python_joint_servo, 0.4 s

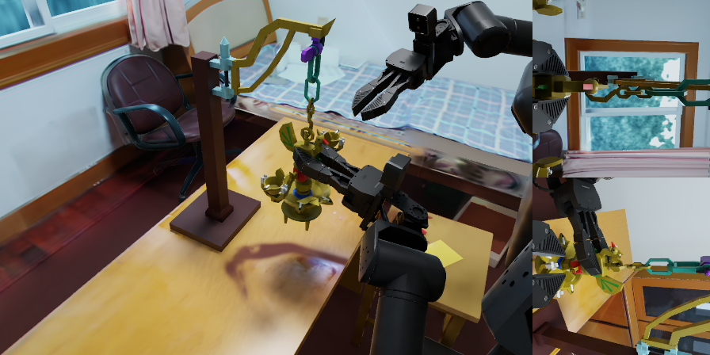R joints -98 -98 83 -134 -85 28 37, 389 -150 363, 31 85 -42, 94 -34 0, 21. L joints -20 30 -58 -137 20 22 63, 448 0 318, 98 -9 18, -9 -100 0, 24. Camera 149 592 760, 43 -66 -61, -84 -55 0
right.servo_j([-1.712, -1.706, 1.440, -2.336, -1.487, 0.492, 0.650])
right.gripper.move(0.021)
left.servo_j([-0.349, 0.515, -1.009, -2.394, 0.341, 0.388, 1.092])
left.gripper.move(0.024)

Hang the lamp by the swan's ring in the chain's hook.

left.servo_j([-0.346, 0.510, -1.028, -2.361, 0.321, 0.357, 1.091])
left.gripper.move(0.000)
